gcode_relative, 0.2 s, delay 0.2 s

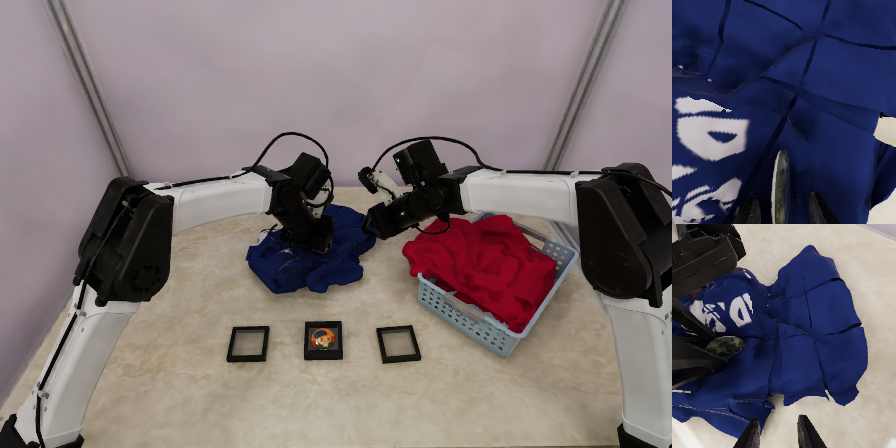R 454 -60 116, 44 54 -71, 67 -73 -14, 22. L 450 45 64, 35 -32 -88, -38 -91 18, 27. Camera -174 15 648, 77 0 -64, 0 -100 0

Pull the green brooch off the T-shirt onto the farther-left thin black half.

T1 G91 G1 X6.9 Y1.7 Z-0.9 A1.2 B2.0 C-1.7 S22.4
T2 G91 G1 X0.0 Y0.0 Z0.0 A0.0 B0.0 C0.0 S25.6
